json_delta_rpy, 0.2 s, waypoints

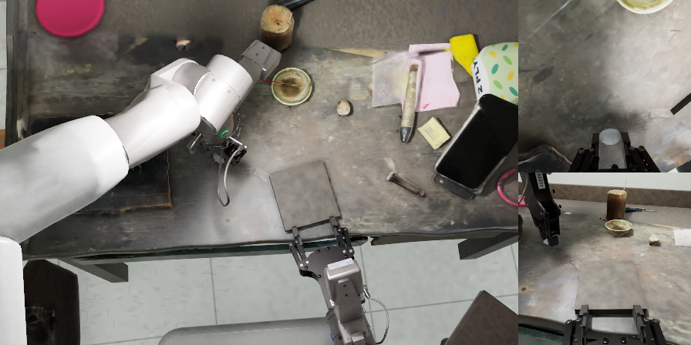R 338 -96 16, 93 19 -31, 20 -98 0, 55. L 470 51 36, -1 0 -100, -59 -81 1, 26. Camera 162 6 1023, 27 -2 -96, -6 -100 0

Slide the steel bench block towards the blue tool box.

{"right": {"position": {"x": 23.1, "y": 9.2, "z": 1.8}, "rotation": {"roll": 0.0, "pitch": -0.4, "yaw": -3.0}, "grip": 0.78}, "left": {"position": {"x": -0.2, "y": 0.2, "z": -0.3}, "grip": 0.27}}
